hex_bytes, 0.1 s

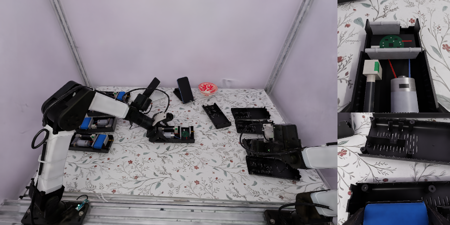R 387 617 465, -1 70 72, 100 0 2, 73. L -20 620 540, 78 62 -4, -5 -1 -100, 84. Camera 643, -1 67 74, 100 1 0

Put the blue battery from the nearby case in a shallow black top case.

8008008008008008005D88008008008008008003A4
